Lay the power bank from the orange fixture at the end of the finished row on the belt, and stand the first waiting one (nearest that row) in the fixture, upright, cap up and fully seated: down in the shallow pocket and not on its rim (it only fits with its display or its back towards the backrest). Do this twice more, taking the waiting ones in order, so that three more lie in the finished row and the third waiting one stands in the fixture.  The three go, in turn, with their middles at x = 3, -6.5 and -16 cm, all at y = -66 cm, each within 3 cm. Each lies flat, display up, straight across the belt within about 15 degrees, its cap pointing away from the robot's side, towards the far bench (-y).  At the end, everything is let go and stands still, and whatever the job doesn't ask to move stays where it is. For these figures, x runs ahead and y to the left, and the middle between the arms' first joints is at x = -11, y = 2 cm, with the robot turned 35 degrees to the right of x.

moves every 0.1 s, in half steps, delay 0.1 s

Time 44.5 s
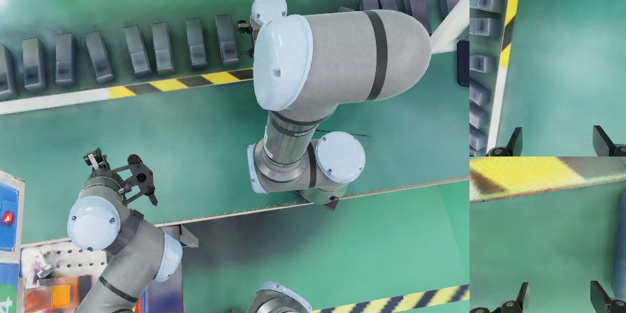C574 R523745420501589545400501501063 L428712303477584548536554424069

R753502522498542501500
R754504521498542501500
R739512519499538503500
R724518516498536504500
R679520512498528504500
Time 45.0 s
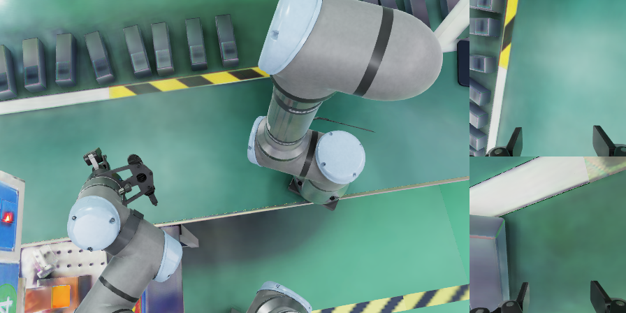C574 R561746424511590542403501523063 L428712303477584548536554424069

R641518510497522502500
R592512506498514501500
R556508504500508500500
R529504501
R514502501
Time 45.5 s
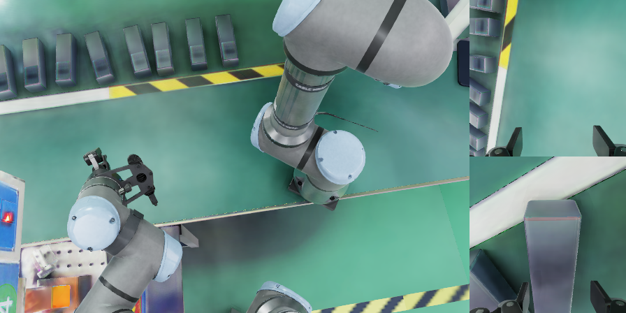C574 R580748425514591540406500533063 L428712303477584548536554424069

R505500501
hold
hold
hold
hold
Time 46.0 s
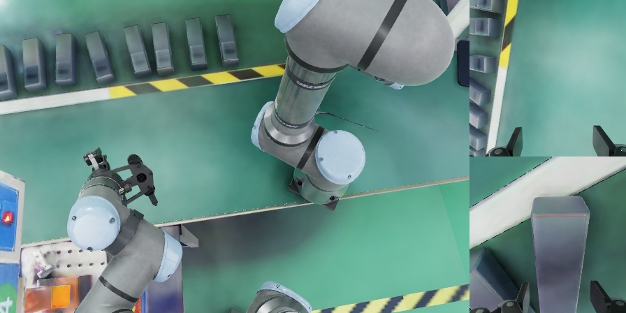C574 R582748425514591540406500534063 L428712303477584548537554424069

R499504498
R498508497
R498514497
R499518498
R499518498
R500516500
R500512500
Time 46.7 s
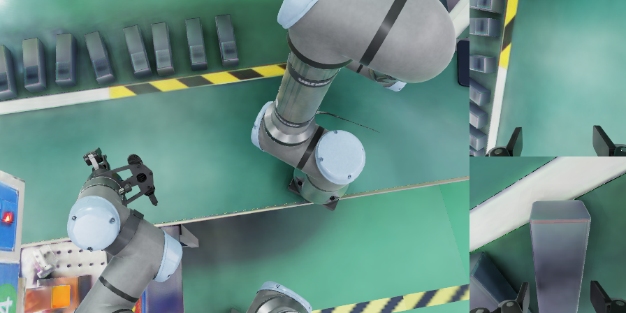C574 R582750425514591540406500533063 L428712303477584548537554424069

R500510500
R500508500
R500508500
R500508500
R500508500
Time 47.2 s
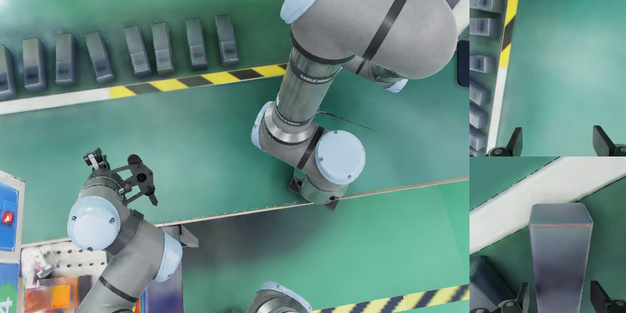C574 R582752425514591540406500533063 L428712303477584548537554424069

R500514500
R500518500
R500524500
R500526500
R500520500
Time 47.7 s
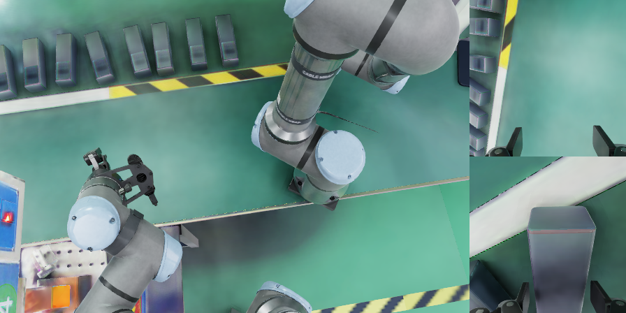C574 R582754425514591540406500533063 L428712303477584548537554424069

R500514500
R500508500
R500504500
hold
hold
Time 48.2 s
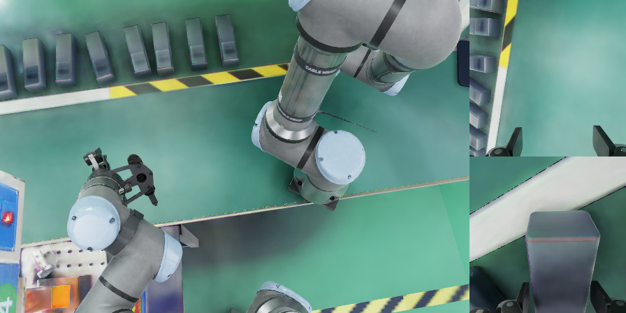C574 R582756425514591540406500533063 L428712303477584548537554424069

hold
hold
R500500500500498500460
R500498500500498500460
R499498498500498500460
hold
